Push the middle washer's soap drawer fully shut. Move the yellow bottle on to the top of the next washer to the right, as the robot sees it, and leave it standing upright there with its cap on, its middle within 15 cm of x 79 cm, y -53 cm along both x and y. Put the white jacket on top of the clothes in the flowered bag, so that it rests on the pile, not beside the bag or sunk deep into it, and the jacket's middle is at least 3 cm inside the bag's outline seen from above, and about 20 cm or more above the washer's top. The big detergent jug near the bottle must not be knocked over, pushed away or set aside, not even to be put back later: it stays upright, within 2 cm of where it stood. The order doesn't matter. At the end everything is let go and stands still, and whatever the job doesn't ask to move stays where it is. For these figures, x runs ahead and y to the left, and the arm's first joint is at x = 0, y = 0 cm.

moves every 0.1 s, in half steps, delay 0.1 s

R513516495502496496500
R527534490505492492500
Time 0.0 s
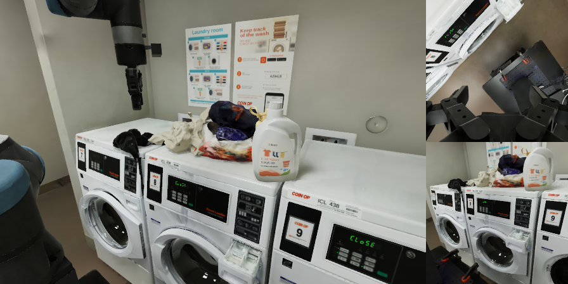C519 R445527393502600500527499404085

R554570481509482487500
R577604471512474479500
R600634461517466473500
R617656455519462470500
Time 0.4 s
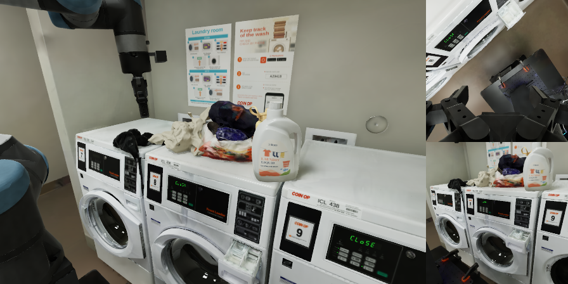C519 R451533392508600504533501406085

R625668451519458466500
R627676450521456466500
R625682450521456466500
R621688449521458466500
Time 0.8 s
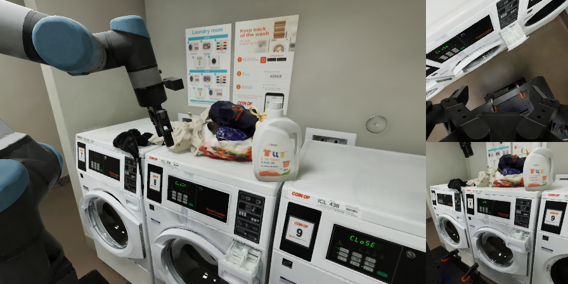C519 R467552387520597515549503413085

R613692452521460468500
R605696456521462468500
R596700459521464470500
R588704462521466472500
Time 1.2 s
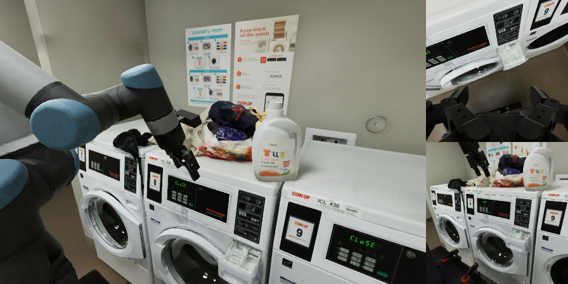C519 R482575381529592527564503423085

R578708465520468476500
R569712468520470478500
R561714474522472480500
R552718477522474482500
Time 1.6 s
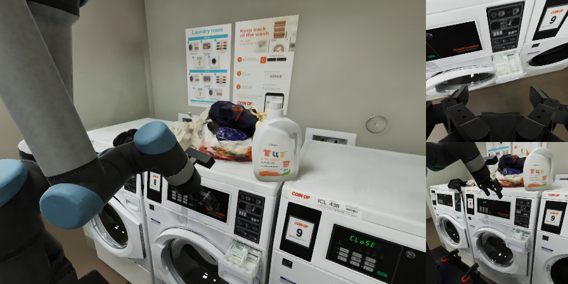C519 R494600377534585540574501433085

R548720480522476482500
R546722482522476484500
R544716482520478484500
R542710484519478486500
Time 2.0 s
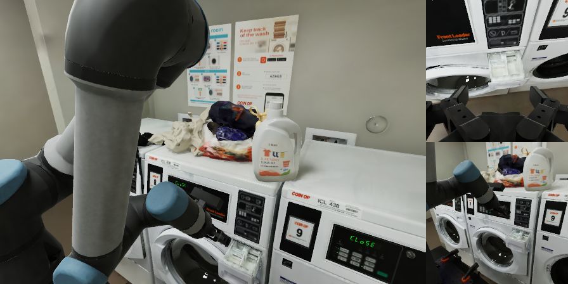C519 R502626374536578551581501441085

R533678487517482488500
R527648488515484489500
R517600494511490493500
R508562497506494497500
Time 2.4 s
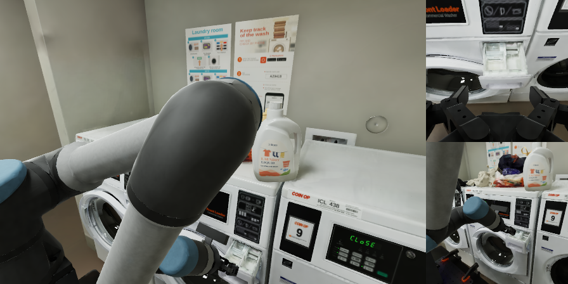C519 R507648372536572559585500448085

R504534498
R500518500
R498510500
R498506500
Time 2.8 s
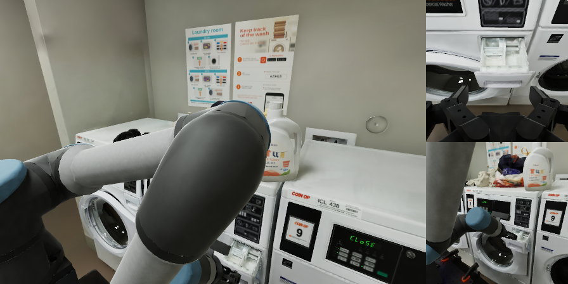C519 R508654372536571561586500450085

R496502500
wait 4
R504518504
R510538505
R521576508
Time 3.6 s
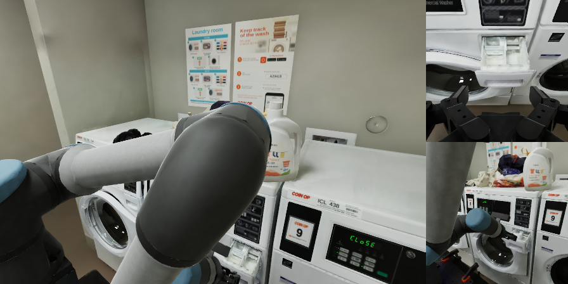C519 R507655372535571561586501450085

R531608511
R543620530
R552620547
R558594568
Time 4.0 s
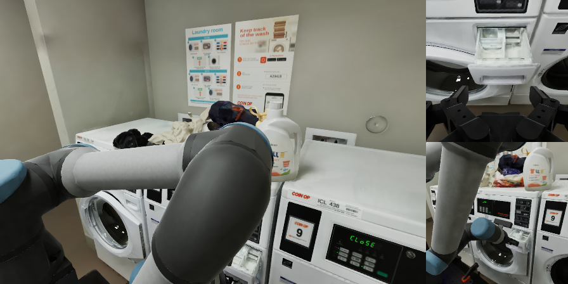C519 R510666374535571561586501450085

R562566584
R563540594
R565520601
R563510602
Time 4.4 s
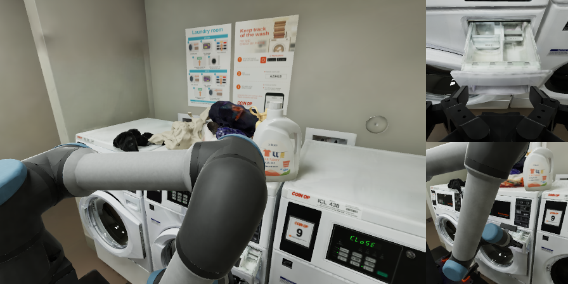C519 R517675383535571561586501450085

R563504604
R559500598
R556498590
R547496573
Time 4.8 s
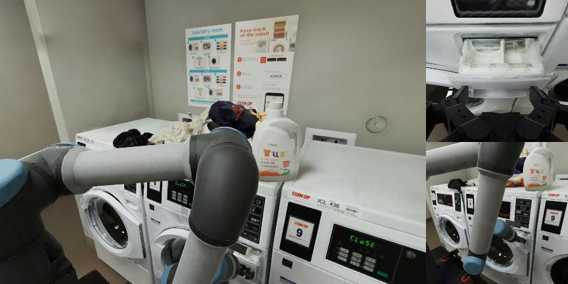C519 R524676395535571561586501450085

R539494558
R528494539
R520494524
R515494513
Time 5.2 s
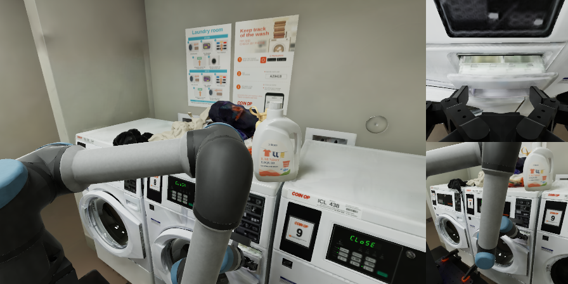C519 R528677402535571561586501450085

R511494509
R508494505
R506496503
R504496500
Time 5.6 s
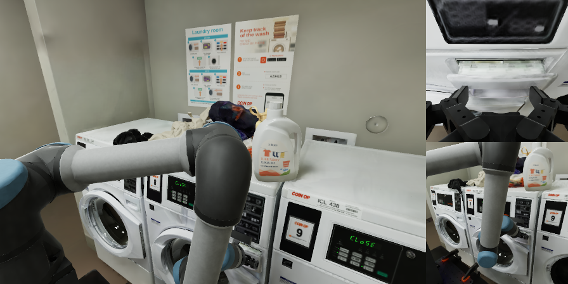C519 R529676403535571561586501450085

R504496498
R504494498
R504494498
R504494498
R504494498
R504494498
R504494498
R504494498
R496484484
R487472469
R468444437
R448422411
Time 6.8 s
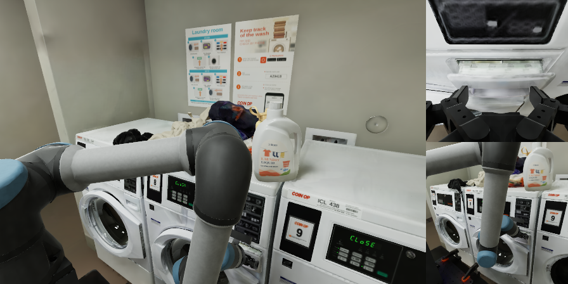C519 R529675402535571561586501450085

R441382404498500500500
R438350408
R450320437496502502500
R461300464494504503500
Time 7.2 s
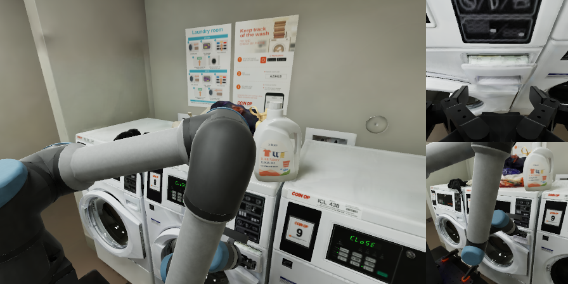C519 R523663392535571561586500450085

R471288489491504505500
R478282504491504505500
R481280514491504507500
R482278518491504507500
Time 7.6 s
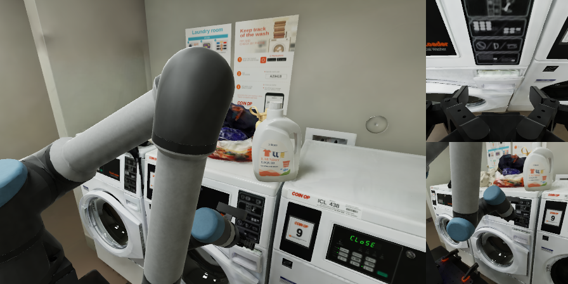C519 R521637389535574558586500448085

R482280520491506507500
R484280521491506507500
R484280523491506507500
R484280523491504507500
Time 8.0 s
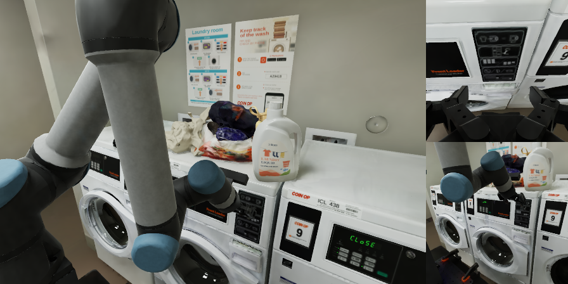C519 R520610392534577554585500447085

R484280523491504507500
R484280523491504505500
R486280523489504505500
R486278523489504505500
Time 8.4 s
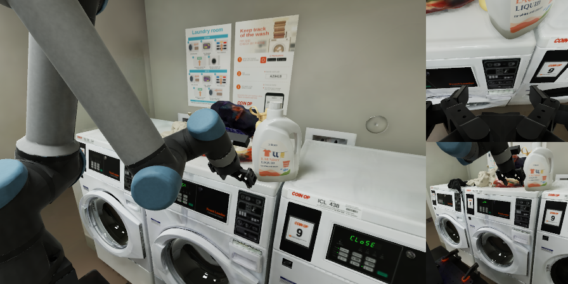C519 R519583395533579551584500445085

R491280529489504507500
R497280536489504507500
R509286551487506509500
R518292564487506509500
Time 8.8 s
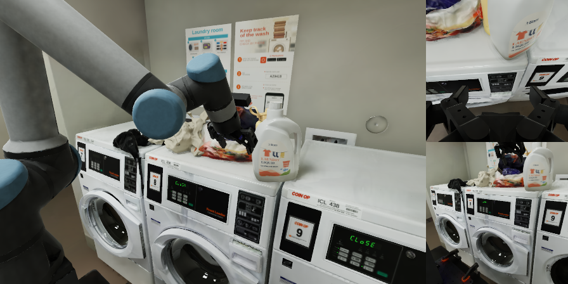C519 R518557399532582547583500444085

R534308588485506511500
R548322607483506512500
R566352631481506514500
R582378648478506516500
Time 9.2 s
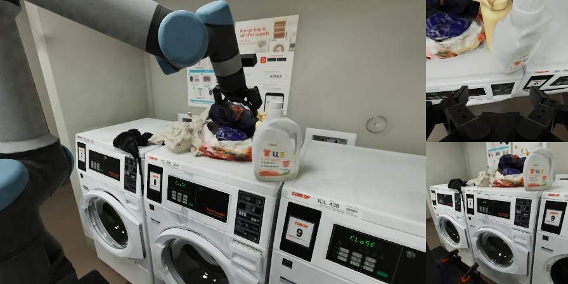C519 R522532409529586541581500442085

R595418664478506516500
R606448675478506516500
R608480675478504516500
R608502671478504516500
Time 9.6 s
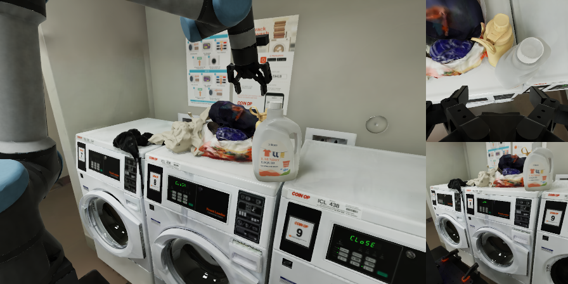C519 R533519428525591532580500440085

R593518645483502512500
R577524620485502511500
R553524579491502507500
R534522547493502505500
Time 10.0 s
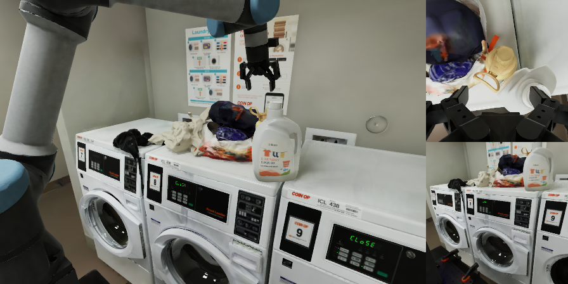C519 R544519446520595525579499439085

R520518524
R513516509
R508516503
R506514501
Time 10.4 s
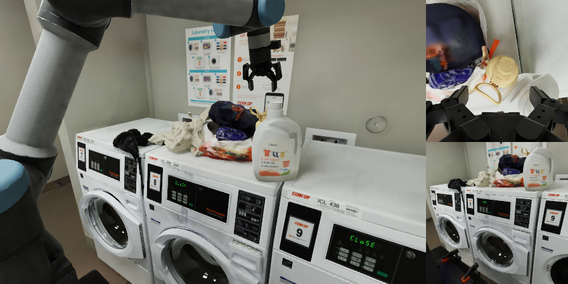C519 R547520451519595523578499438085

R504512498
R504510498
R502506498
hold
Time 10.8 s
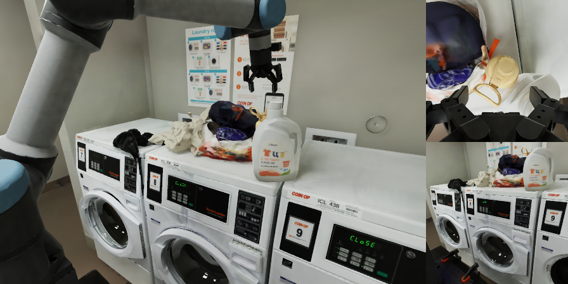C519 R548521451519596523578499438085

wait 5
R506516503
R513534507
R525564512
R535594517
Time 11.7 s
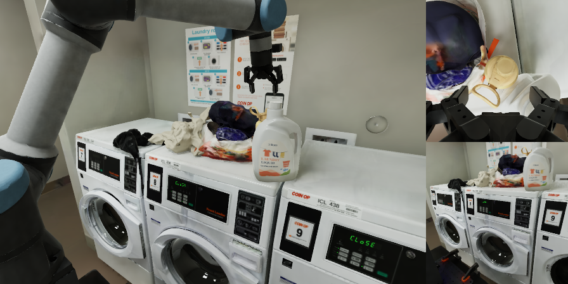C519 R549523451519596523578499438085

R536610521
R536620525
R530614525
R524608524
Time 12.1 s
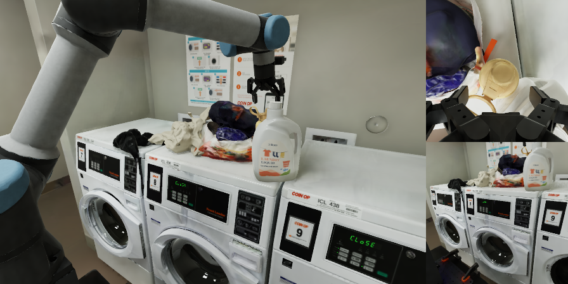C519 R553534453519595523578499438085

R518592522
R512578519
R507556515
R503538510
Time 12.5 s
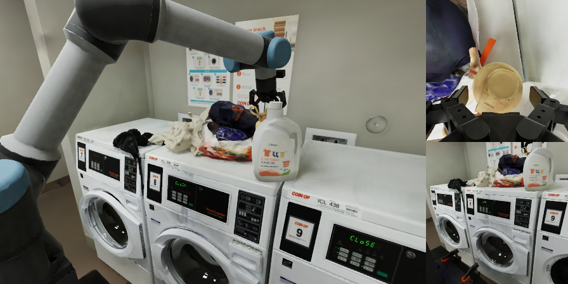C519 R556545456519595523578499438085

R501522508
R499514506
R498508504
R498504502
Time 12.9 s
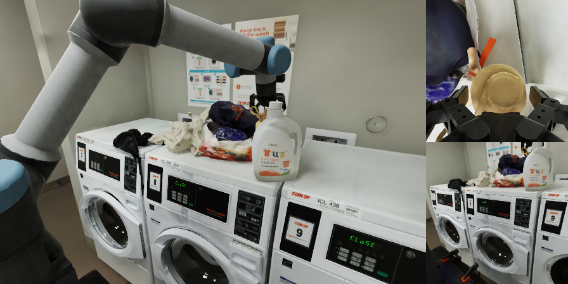C519 R556549457519595523578499438085

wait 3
R500496498
R500496498
R500496498
R500496498
R500496498
R500496500
R502496500502498500460
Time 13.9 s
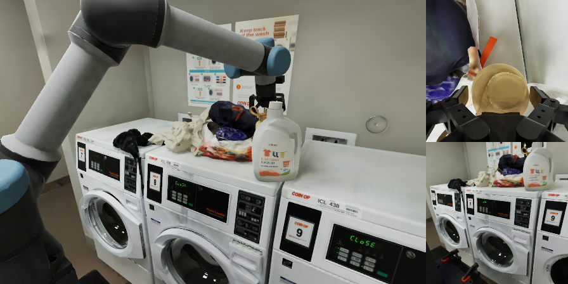C519 R556550457518596523578500438085

R502496500502498500460
R502496500500500500460
hold
R500498500500500500460
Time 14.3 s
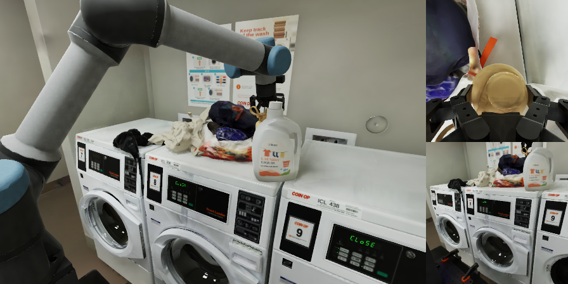C519 R556549457518596523579500438068

R500502500500500500460
R500504500500500500460
R500504500500500500460
hold
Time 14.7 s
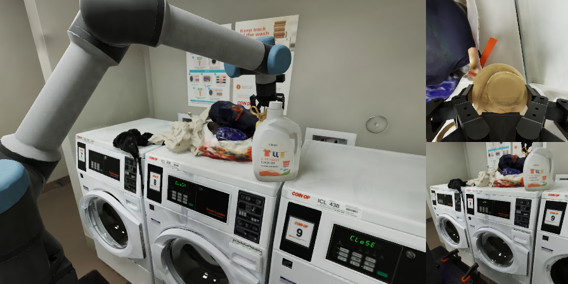C519 R556549457519595523579500438066

R500504500
R498504500
R498504500
R498504500
R498504500
R500504500
R500504500
R498482502
R497462506
R495414508
R493370509500500500460
R489326509500500500460
R483294506500500500460
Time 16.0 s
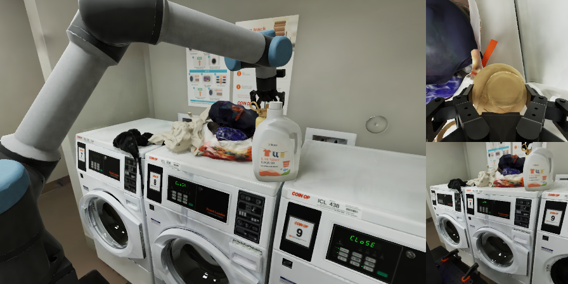C519 R556542457518596523579500438065

R470278499
R456270494502502498490
R437270482
R422274473502504496490
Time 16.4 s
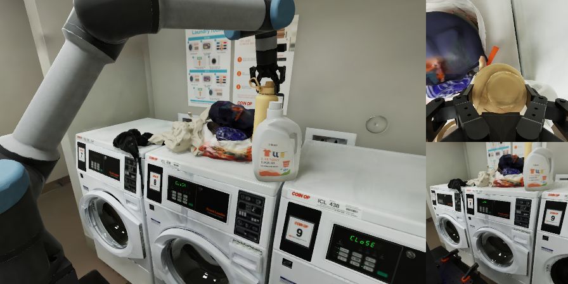C519 R553518457517596522578501438065

R409280461502506496490
R400286452502506498490
R408294429502508498490
R420302408500510498490
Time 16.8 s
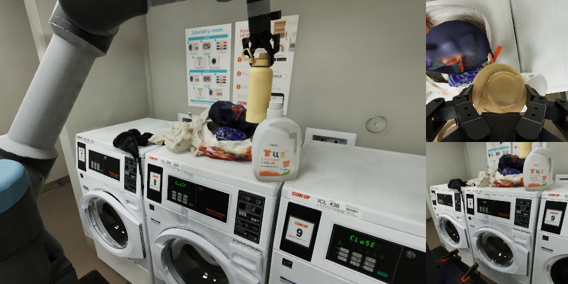C519 R543493453518596522577501436065

R462332374500514498490
R501362343500518498490
R545404323500520498490
R576436312502522496490
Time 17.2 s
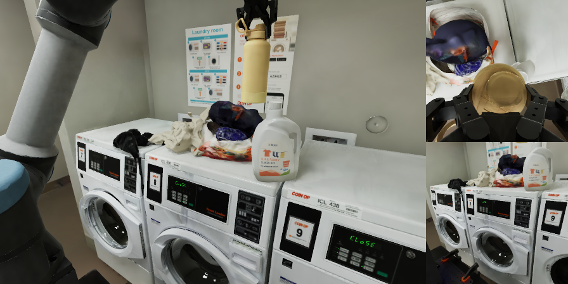C519 R538473439519596521574501432065

R597460306502522496490
R607474305502522496490
R616492308500520498490
R624504313500520498490
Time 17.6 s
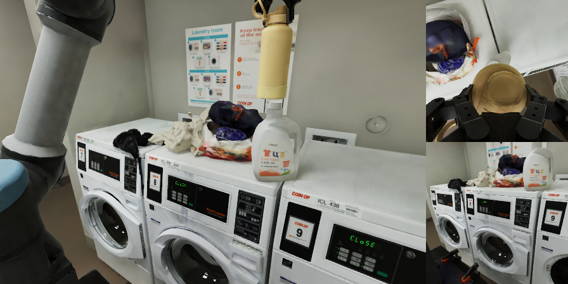C519 R549468417521596520567500426065

R636532338500520498490
R650560361500518498490
R653596408500516498490
R656624446500514498490
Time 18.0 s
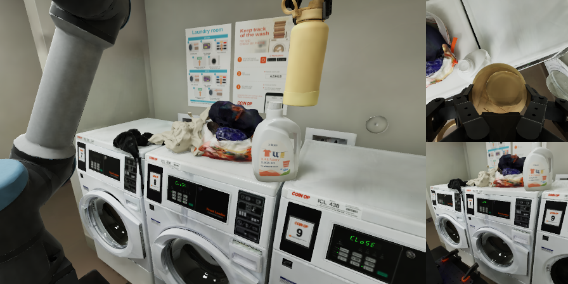C519 R565472396523596518561500421065

R652646484500510498490
R650660510500508500490
R646670526500508500490
R643674536500506500490
